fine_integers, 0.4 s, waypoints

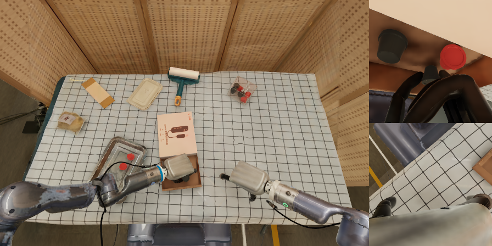R 279 -212 101, -34 12 -93, 61 78 -12, 106, tips -3 66 143, -4 161 140, -23 81 103, -33 82 79, -50 83 72. L 312 -24 24, -51 -35 -79, 56 -83 0, 26, tips 15 94 116, 38 117 140, 35 78 87, 45 82 70, 57 85 57. Camera 265 -19 748, 37 1 -93, 2 -100 0
27902,-21180,10097,-9325,-26108,40,10593,-349,6637,14286,-359,16050,14024,-2314,8073,10319,-3315,8239,7906,-5000,8309,7174,31241,-2381,2372,26784,8269,-9232,2615,1485,9370,11561,3751,11723,14008,3507,7824,8716,4453,8224,7037,5685,8456,5696

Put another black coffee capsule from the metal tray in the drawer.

27815,-21225,10024,-9284,-26265,11,10600,-343,6640,14286,-357,16059,14021,-2314,8073,10319,-3315,8239,7906,-4996,8309,7167,31118,-2400,2302,26782,8232,-9257,4406,1642,9129,11994,3738,12117,14131,3507,7824,8716,4452,8223,7037,5685,8456,5696
